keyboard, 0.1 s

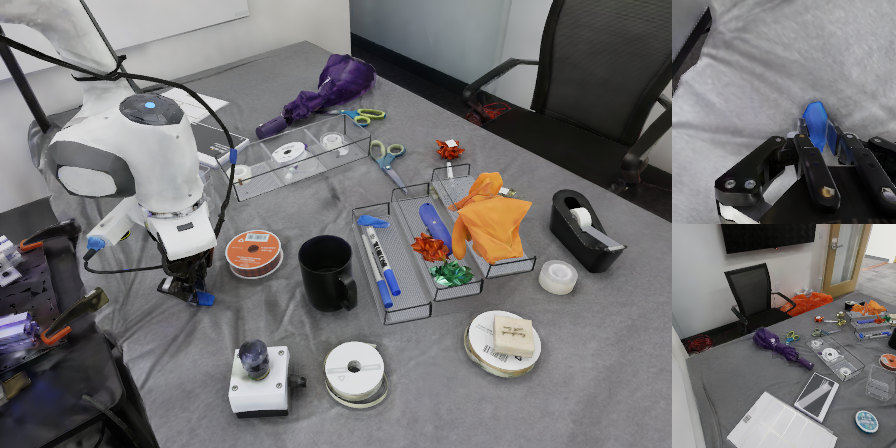R -270 588 501, -11 99 1, 28 2 96, 25. Camera 601, -4 66 75, 100 6 0

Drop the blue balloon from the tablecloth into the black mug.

> d1 r19 s1 x25
